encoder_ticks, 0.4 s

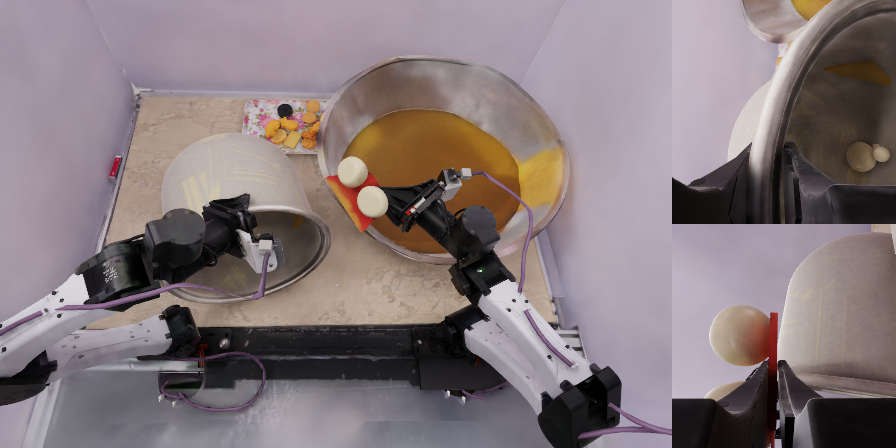R joints 25 39 24 18 -19 93, 229 -102 303, 72 69 5, 1 6 -100, 5. L joints -63 39 57 -39 -21 57, 186 136 324, 70 -62 -35, -53 -12 -84, 19. Camera -172 10 965, 45 -4 -89, -1 -100 4
2332,2493,2324,2257,1826,3104,5,1335,2497,2691,1607,1814,2692,19

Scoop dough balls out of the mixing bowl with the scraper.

2133,2747,2351,2539,1622,3131,0,1335,2497,2691,1607,1814,2692,0
